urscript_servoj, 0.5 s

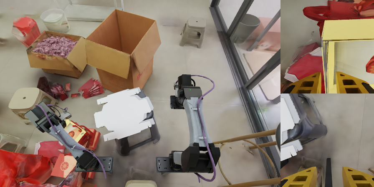R joints -1 77 77 -72 0 -1, 278 -237 707, 30 0 -96, 0 -100 0, 27. L joints 50 144 90 -36 0 81, 273 556 373, -1 0 -100, -52 -85 0, 14. Camera -113 -43 1435, 54 1 -84, 1 -100 -1
servoj([-0.0237, 1.3477, 1.3360, -1.2583, -0.0036, -0.0198]) # right
rq_move(180) # right
servoj([0.8670, 2.5165, 1.5705, -0.6298, -0.0014, 1.4154]) # left
rq_move(216) # left

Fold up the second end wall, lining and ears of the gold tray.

rq_move(177) # right
servoj([0.8630, 2.4111, 1.5751, -0.7432, -0.0014, 1.4114]) # left
rq_move(194) # left
